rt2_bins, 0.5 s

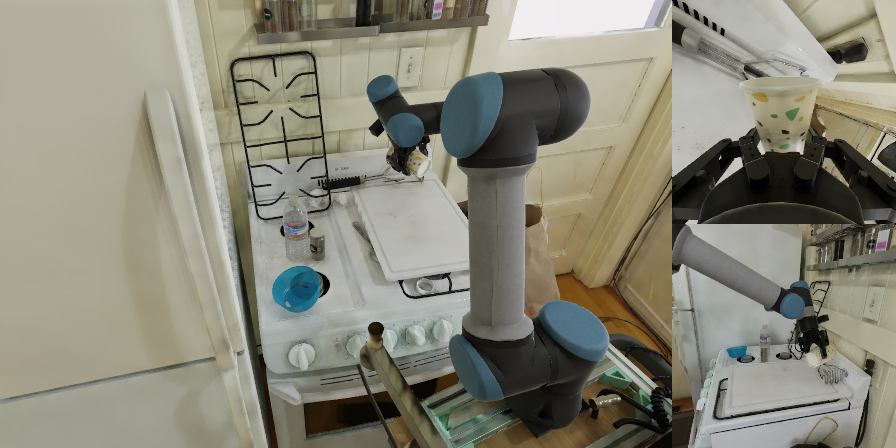R 646 -88 168, 4 -48 -87, 20 -85 48, 67. Camera -275 581 831, 71 -32 -62, -41 -91 0

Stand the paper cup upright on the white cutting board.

0 111 125 123 186 65 163 54
